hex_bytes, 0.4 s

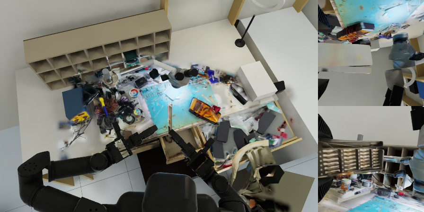R 74 1065 332, -69 -7 72, 7 99 16, 65. L 2 1058 351, 84 9 54, 18 -98 -13, 81. Camera 1222, 1 91 41, 100 -2 0

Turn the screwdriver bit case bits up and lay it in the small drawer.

84F8716C45F66B1685BE38147C663EAB47788BA21F
